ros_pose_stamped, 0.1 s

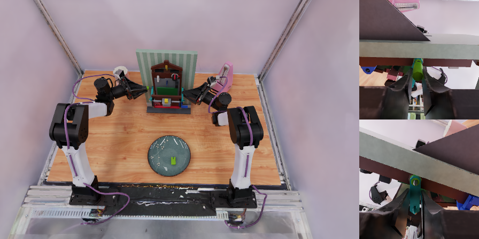R 451 -85 194, 48 86 17, 33 0 -95, 17. L 467 115 200, 48 -88 -1, 1 -1 100, 16. Camera -120 -49 917, 50 -1 -86, 1 -100 2
right_pose: {position: {x: 0.4512, y: -0.0847, z: 0.1944}, orientation: {x: -0.641, y: 0.073, z: -0.298, w: 0.704}}
right_gripper: {position: 0.0175}
left_pose: {position: {x: 0.4673, y: 0.1145, z: 0.2002}, orientation: {x: 0.688, y: 0.180, z: 0.172, w: 0.682}}
left_gripper: {position: 0.0156}

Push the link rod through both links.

right_pose: {position: {x: 0.4511, y: -0.0847, z: 0.1945}, orientation: {x: -0.641, y: 0.073, z: -0.298, w: 0.704}}
right_gripper: {position: 0.0000}
left_pose: {position: {x: 0.4666, y: 0.0962, z: 0.2002}, orientation: {x: 0.690, y: 0.164, z: 0.162, w: 0.686}}
left_gripper: {position: 0.0000}
